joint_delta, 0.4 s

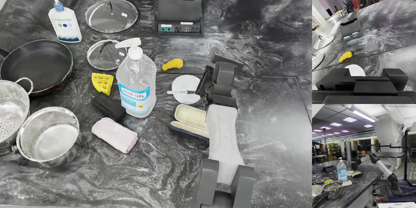R joints -40 141 119 -11 -7 12, 522 -394 58, 72 -43 -55, -63 -74 -24, 30. Camera 152 1 757, 47 -26 -84, -47 -88 1

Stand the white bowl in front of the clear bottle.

R502519508494516507490
